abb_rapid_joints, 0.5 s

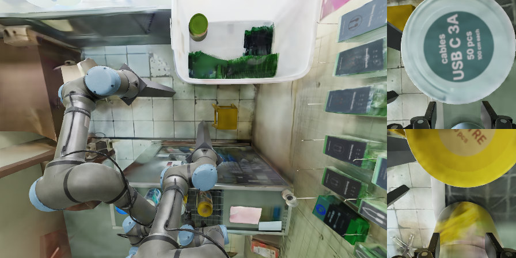R joints 147 -94 -141 -45 80 -75, -315 -466 392, -4 21 -98, -74 -67 -11, 55. L joints -206 -141 -68 -62 102 -68, -410 -359 389, 19 -12 -98, -74 -67 -6, 54. Camera 242 -41 1257, -18 -10 -98, 70 -71 -6
T_ROB_R: MoveAbsJ [147.0,-94.1,-141.1,-45.3,80.4,-74.9], vmax, fine, tool0;
T_ROB_R: g_MoveTo 54.7;
T_ROB_L: MoveAbsJ [-205.9,-140.6,-67.5,-61.8,101.7,-67.9], vmax, fine, tool0;
T_ROB_L: g_MoveTo 54.0;

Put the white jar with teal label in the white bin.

T_ROB_R: MoveAbsJ [146.4,-93.9,-141.0,-45.5,80.3,-75.6], vmax, fine, tool0;
T_ROB_R: g_MoveTo 54.2;
T_ROB_L: MoveAbsJ [-205.5,-140.7,-67.3,-61.9,101.7,-67.5], vmax, fine, tool0;
T_ROB_L: g_MoveTo 53.1;
